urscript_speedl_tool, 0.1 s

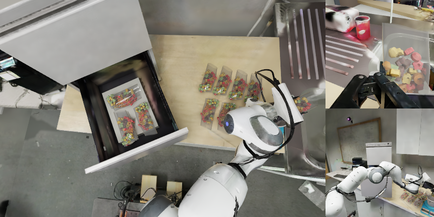R 463 742 187, 90 34 25, 26 2 -97, 60. Camera 952, -11 96 25, 99 11 0

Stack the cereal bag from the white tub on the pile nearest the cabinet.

speedl(in_tool([0.000, 0.000, 0.000, 0.00, 0.00, 0.00]), a=5)
rq_move(80)
